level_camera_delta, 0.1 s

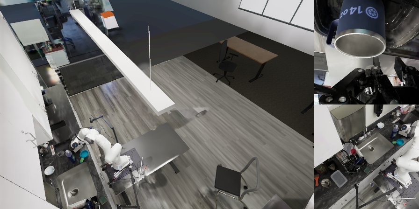R -1210 2097 1244, -50 71 49, -67 4 -74, 30. Camera 2381, 0 72 69, 100 0 0

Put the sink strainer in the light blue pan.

R552478475500501500500
